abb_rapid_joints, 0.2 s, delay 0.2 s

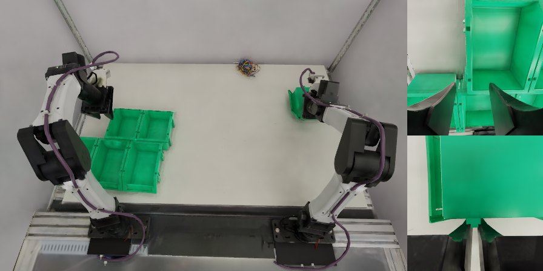R joints -9 105 64 -5 -2 -8, 451 -383 58, 69 -9 -72, -5 -100 7, 9. L joints 15 103 92 -59 9 16, 366 389 143, 32 -6 -95, -5 -100 5, 46. Camera -115 16 851, 49 2 -87, 2 -100 -1
T_ROB_R: MoveAbsJ [-9.5,105.5,64.3,-5.1,-1.9,-8.0], vmax, fine, tool0;
T_ROB_R: g_MoveTo 8.6;
T_ROB_L: MoveAbsJ [14.5,103.4,92.0,-59.3,8.6,15.6], vmax, fine, tool0;
T_ROB_L: g_MoveTo 46.1;

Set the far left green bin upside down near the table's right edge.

T_ROB_R: MoveAbsJ [-9.8,105.8,63.8,-2.4,-7.3,-7.2], vmax, fine, tool0;
T_ROB_R: g_MoveTo 48.3;
T_ROB_L: MoveAbsJ [14.5,103.4,92.0,-59.6,8.6,15.7], vmax, fine, tool0;
T_ROB_L: g_MoveTo 45.8;
